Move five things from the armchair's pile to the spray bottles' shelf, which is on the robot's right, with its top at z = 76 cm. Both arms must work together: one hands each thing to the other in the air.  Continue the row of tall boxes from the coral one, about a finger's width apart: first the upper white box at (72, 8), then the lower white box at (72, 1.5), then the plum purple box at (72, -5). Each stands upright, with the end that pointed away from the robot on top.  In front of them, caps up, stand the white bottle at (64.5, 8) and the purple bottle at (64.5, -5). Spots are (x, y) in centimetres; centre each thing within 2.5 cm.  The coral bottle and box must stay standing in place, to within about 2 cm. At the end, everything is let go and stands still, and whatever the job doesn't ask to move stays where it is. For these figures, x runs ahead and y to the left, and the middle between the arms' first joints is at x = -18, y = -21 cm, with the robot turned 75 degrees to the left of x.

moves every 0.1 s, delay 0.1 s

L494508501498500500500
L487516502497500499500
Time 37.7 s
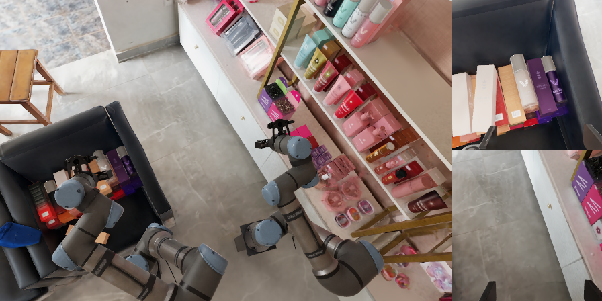C566 R579780382488587548596499526088 L402779334488588546596498528087

L474531504493499498500
L464544506490499497500
L454557508487499497500
L447566509486499496500
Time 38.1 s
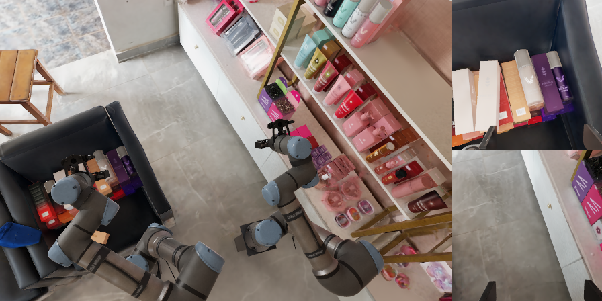C566 R579780382488587548596499526088 L397785334489590542596498529087

L442572510484498496488
L440575511484498496488
L440574510484498496488
L441573510484499496490
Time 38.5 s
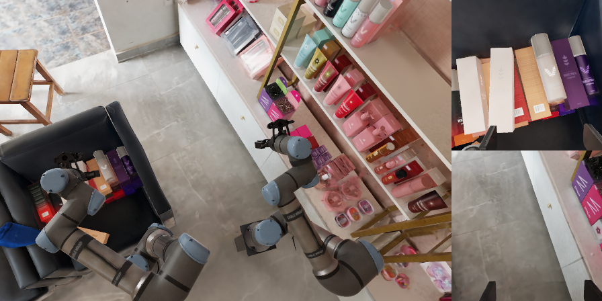C566 R579780382488587548596499526088 L383802336492595530595498530084

L449565509486499497500
L455556508488499497500
L468538506492499498500
L480524504495499499500
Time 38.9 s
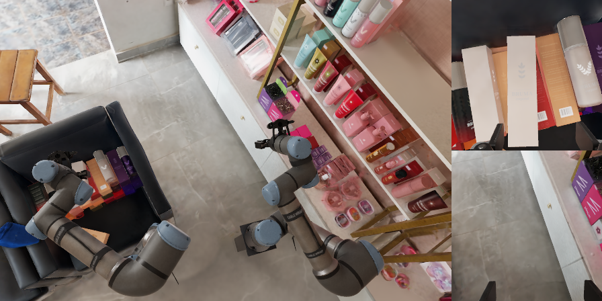C566 R579780382488587548596499526088 L371818338495598518595499532075

L489513502497500500500
L494506502
L497503501
L498501501
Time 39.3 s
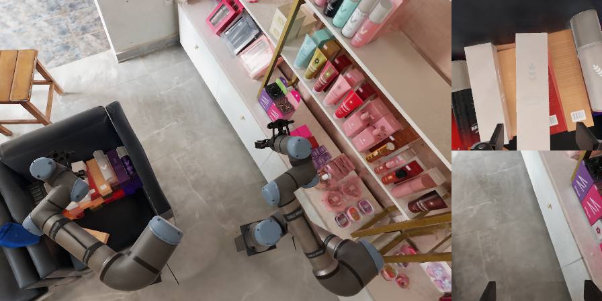C566 R579780382488587548596499526088 L367822339496599515595499532075

hold
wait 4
L500511501
L499523503500499499500
L499541505
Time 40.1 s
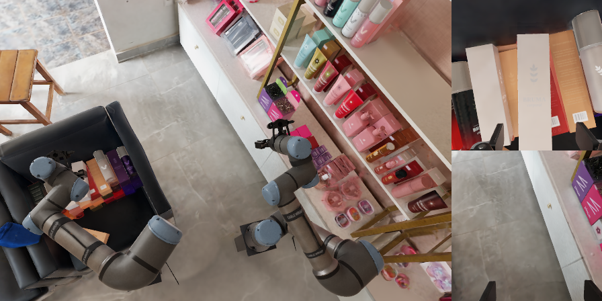C566 R579780382488587548596499526088 L367822339495599515595500532075

L499555506499498499500
L499558507
L499558506
L499552505
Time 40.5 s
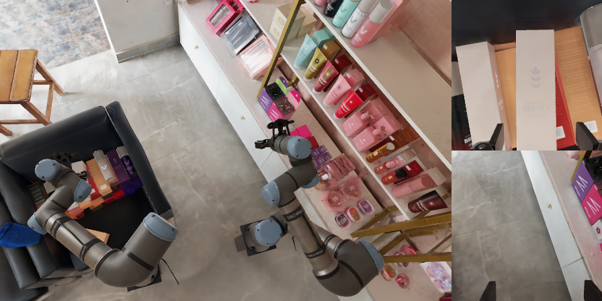C566 R579780382488587548596499526088 L366834341495599514595500533075

L499547505
L500534503499500500460
L500523502499500500460
L501513501499500500460
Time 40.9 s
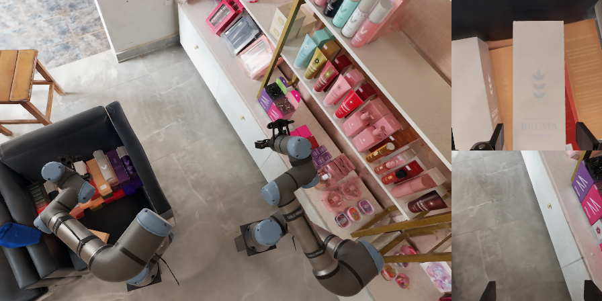C566 R579780382488587548596499526088 L365845342495599514594500533075

L501507500
L501504499500500499460
L502503499500500499460
L502502498500500499460
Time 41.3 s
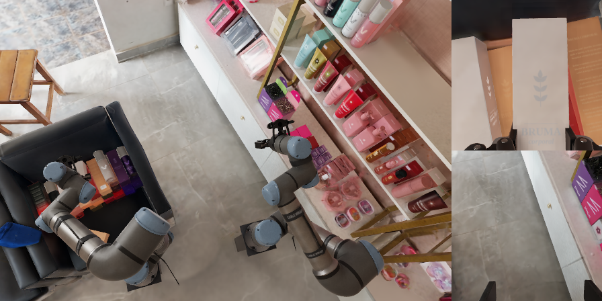C566 R579780382488587548596499526088 L365846342495599513594500533046

L502502498500500499460
L502502499500500499460
L502502499
L502502499
L502502499
L502502499
L502490498
L503479497
L503457496
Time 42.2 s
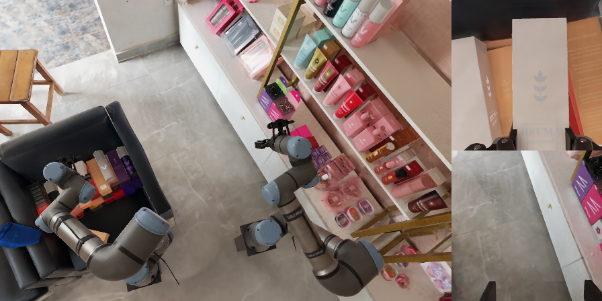C566 R579780382488587548596499526088 L366846342495599513594500533046

L501438495
L502420494
L504408494
L514402501504501499490
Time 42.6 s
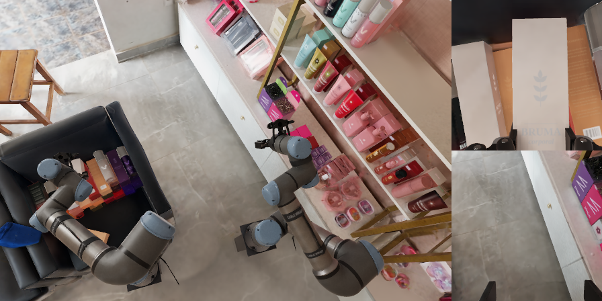C566 R579780382488587548596499526088 L366833341496599513594500533046

L524401508508503498490
L541411522514506497490
L556421533520509496490
L569433544524512496490
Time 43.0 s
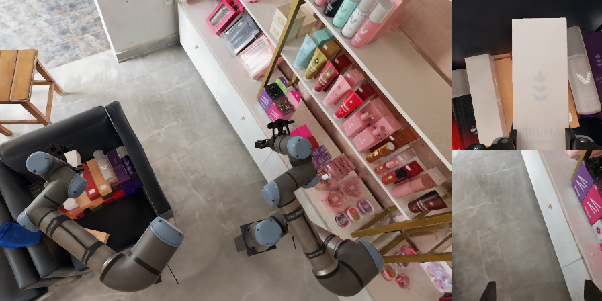C566 R579780382488587548596499526088 L371810343497598519595497531046

L576442550527513495490
R492494504503498502500 L581447554529514495490
R484487508506496504500 L583450556529514494490
R469475517512493507500 L584452557530515494490
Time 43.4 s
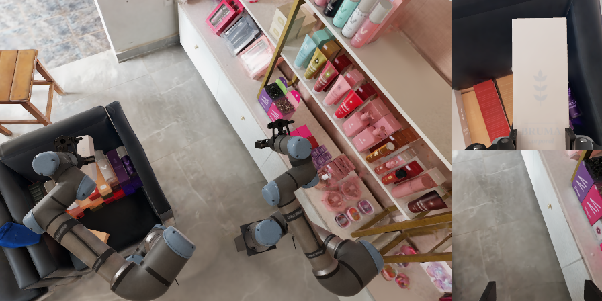C566 R579779382487587548596499527088 L388795355504592540597488519046

R457465523516490510500 L585453557530515494490
R445456529521487513500 L585453557530515494490
R437449533524485515500 L585453557530515494490
R432446536526484517500 L585453556530515494490
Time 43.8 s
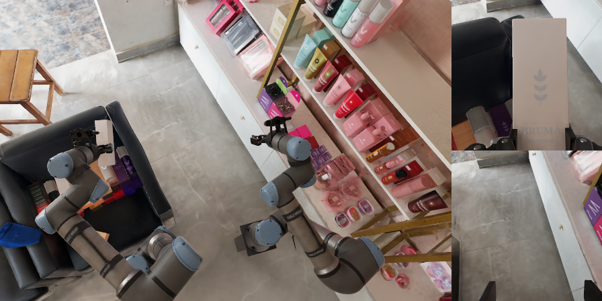C566 R570772387477579557594503534088 L407784370514579560598481503046

R429443536527483517500 L585452556530515494490
R428442537527483517489 L586452556530515494490
R428441537527483517489 L586453555530515494490
R428441537527483517489 L586454555530515493490
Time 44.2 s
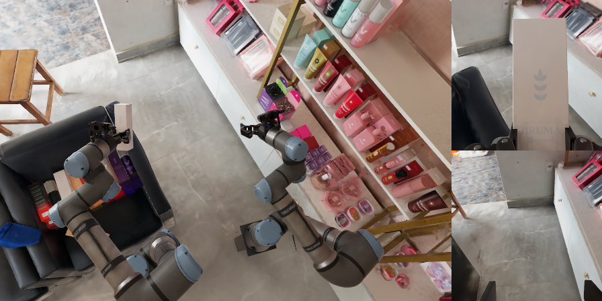C566 R553758396458560568588507548088 L427772384525561576597479486046

R428441536528483518490 L586454554530515493490
R428441536528483518494 L587454554530515493490
R428440536528483518500 L587454554529515494490
R430441535528483517500 L587454554529515494490
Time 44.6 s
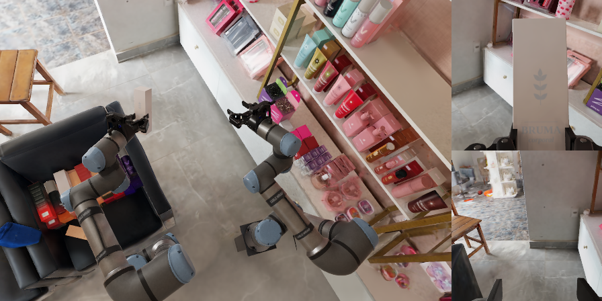C566 R535744405441537572579508561077 L447761398537539585593480469046

R431442534527483517500 L587453554530515494490
R440449530524485515500 L586453553530515494490
R448456526521487513500 L586454553530515494490
R464470518515491509500 L584455552530515494490
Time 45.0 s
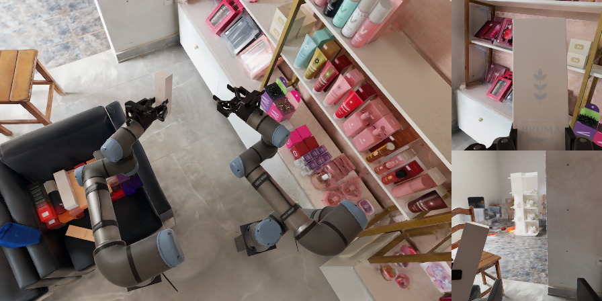C566 R520732412429514568570504572077 L464751411547518586588485455046

R477481512509494505500 L583456551529515494490
R488490507505497503500 L573461545526513494490
R494495503503499501500 L564467539522511495490
R497497502 L545478527515508496490
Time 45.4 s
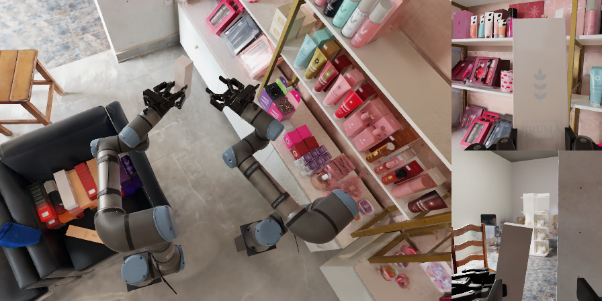C566 R511725416423501564564500577077 L486739425559493581581495441046

R499498501 L529486517510505498490
L516493509505503499490
L508497505
L503499502
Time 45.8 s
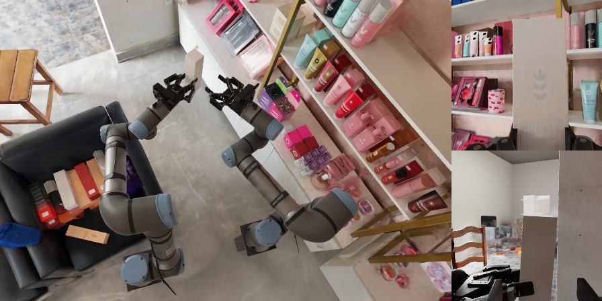C566 R511724417423500564564500577077 L494734430563484576577500437046

hold
hold
hold
hold
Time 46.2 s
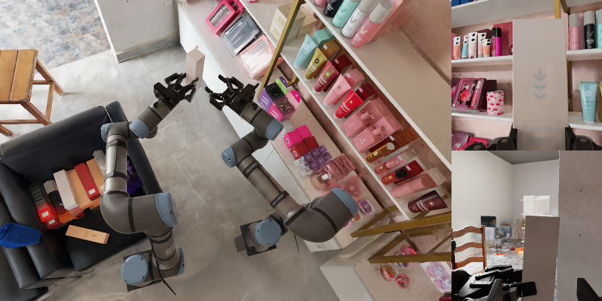C566 R511724417423500564564499577077 L495734431563483576577500436046

hold
R492500508498500501500
R483500517497500502500
R470500531496500503494
R458501543495500504494
R455501545496500504494
R455501544497500503490
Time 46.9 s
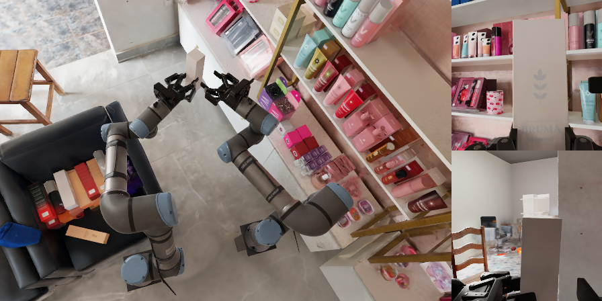C566 R505724423423501564564503577076 L495734431563483576577500436046

R467501532498500502460
R478501521499500501460
R487501512499500501460
R493501506499500501460
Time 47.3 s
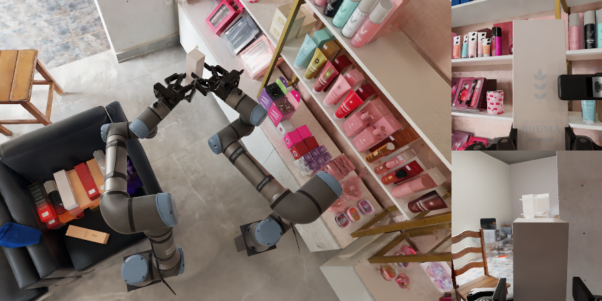C566 R497724431423500564564506577069 L495734431563483576577500436046

R496501504500500500460
R498501502500500500460
R498501501500500500460
R498501501500500500460 L502500500
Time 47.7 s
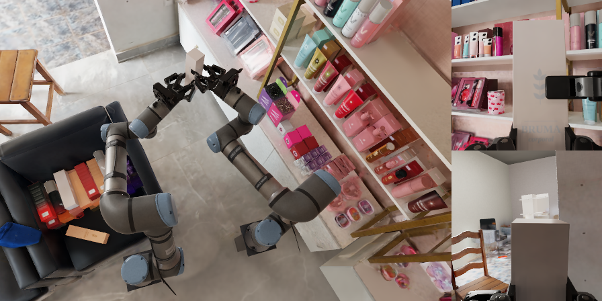C566 R495724432423500564564507577048 L495734431563483576577500436046

L502500499
L502500499
L502500499
L502500499
R499501500 L502499499500500500526
R499500500 L502499499500500500526
L502499499500500500526
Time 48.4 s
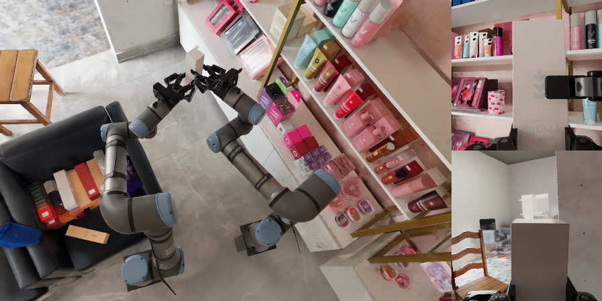C566 R495724432423500564564506577048 L495734431563483576577500436046

L502498499500500500526
R507500509 L494501490500501500526
R515499518 L485505481500500500509
R536493524500504500490 L468512465498499500500
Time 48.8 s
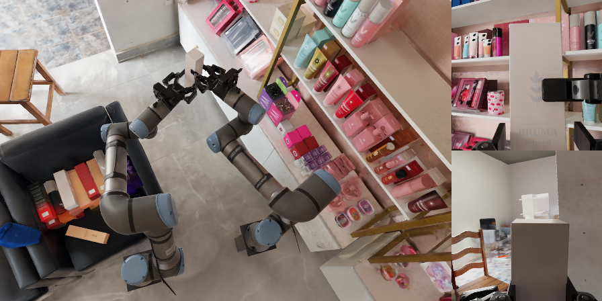C566 R496724433423500564564507577048 L495734430563483576577500436072

R554488528500508500490 L452518451497498500500
R572477517500515499490 L437528443490494501500
R583468505500521499490 L427536439484491501500
R591458492501526499490 L420543439478488502500
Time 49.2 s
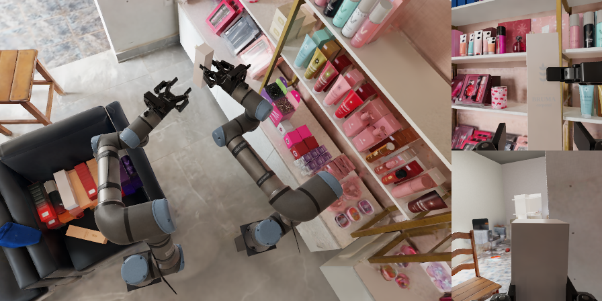C566 R506722439427501568568507573048 L485737420561486578578498438071

R595456483500529499490 L416549440474486502500
R597454479500530499490 L414552441472484503500
R598453476500531499490 L413554442470483503500
R598453475500531498490 L413555442470483503500
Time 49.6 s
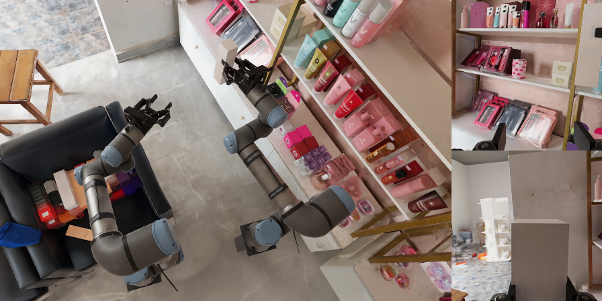C566 R529712436445501583583506555048 L465748405552503585585489449071

R598452474500531498490 L413556441470483502500
R598452474500531498490 L413556441469483502500
R598451473501531498490 L414556440469483502500
R598451473501531499490 L414556440469483502500
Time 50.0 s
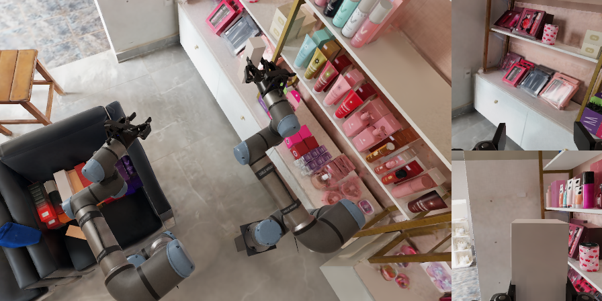C566 R549702432465502594594505535048 L446759393540524588591481464071

R598451473501531499490 L414555439469483502500
R598451472501531499490 L414555439469483503500
R598451472500531499490 L414553439469483503500
R598451472500531498490 L414552439469483503500
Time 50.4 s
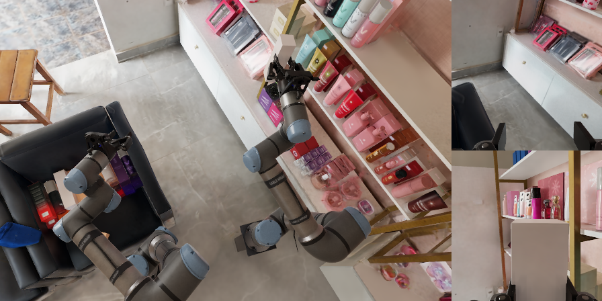C566 R575689425493502600600503507048 L422774378525550583596475486071

R598451472500531498490 L413552438469483503500
R598451472500531498490 L413551438470483503500
R598450472501531499490 L412551438470483503500
R597450471501531499490 L412552439470483503500
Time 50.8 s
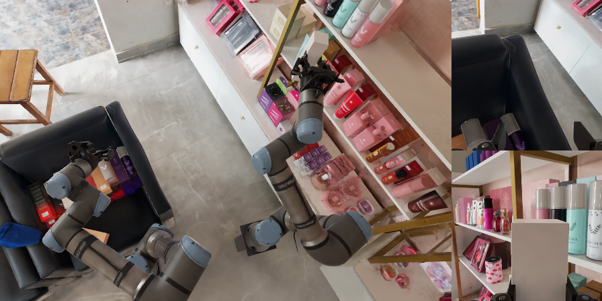C566 R599677419519502598598502481048 L402786363512570570597477506071

R597451472500531499490 L411551439469482503500
R595452472500531499490 L411551439469482503500
R594453473500531498490 L411551439469482503500
R582459476500527498490 L412552440469482503500
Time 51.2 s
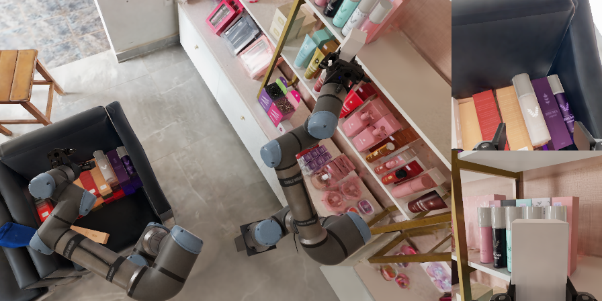C566 R622665413544501590590501456048 L381799348501586551595483525071

R572465479500523499490 L412554441470483502500
R550475485500516499490 L421563450473485502500
R532484490500510500490 L429573459477486502500
R517491495500506500490 L447574474484490502500
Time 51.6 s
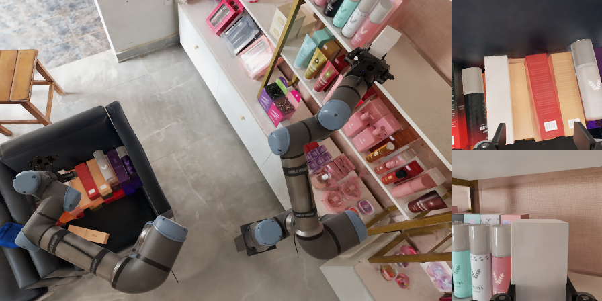C566 R640656408561500580580500439048 L360812334494596528591494541071

R508496498500503500490 L463572486489493501500
R504498499 L478555494494496501500
R502499500 L488537498497498500500
L494521500
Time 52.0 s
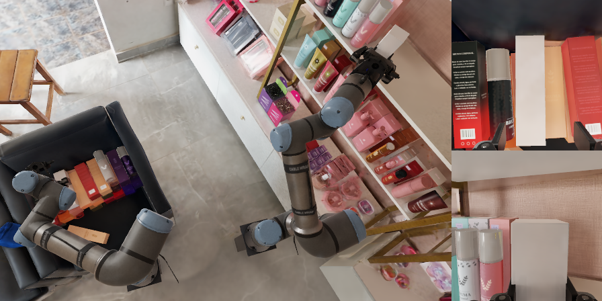C566 R643655407563500577577500437048 L350828330491598517588500548071

L497511500
L498506500
L499504500
L499503500
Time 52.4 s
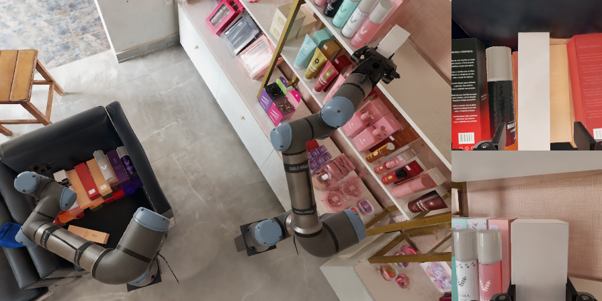C566 R643655407564500577577500436048 L349832330491598516588500548071

hold
hold
hold
hold
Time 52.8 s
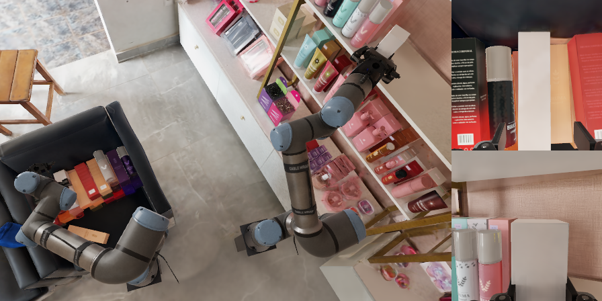C566 R643655407564500577577500436048 L349832330492598516588500548071

hold
R507501508 L499507501
R515500516 L498515502
R529500530 L497525504
R540499541499500499490 L497532505
R548499550 L496539506
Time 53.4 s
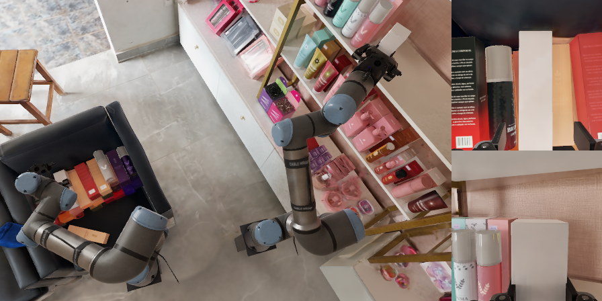C566 R645655409563500577577500437048 L348835330491598516588500548071

R553499555 L496543507
R554500557 L496542507
R554501557499500499490 L497540507
R549503553 L497537507
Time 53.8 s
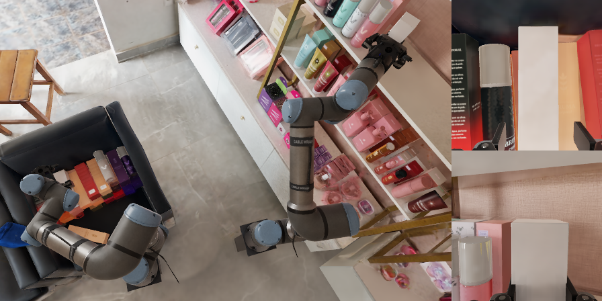C566 R656655422563500577577499437048 L347844331492598516588500548071

R544505550 L498534506
R537506545 L498531505
R532507540 L498528505
R522505529 L499520504499500500460
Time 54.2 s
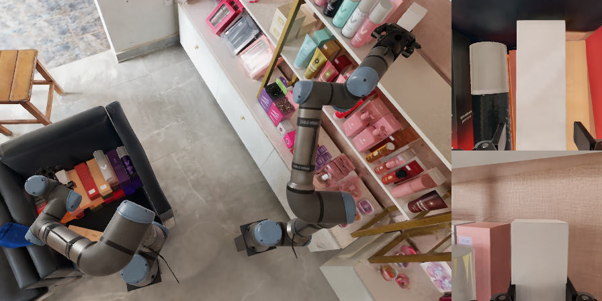C566 R668656436563500577577498437048 L346853333492598516588500548071

R515504519 L500513503499500500460
R509502511 L500508502499500500460
R505501505 L501504501
R503501503 L501502501500500500460
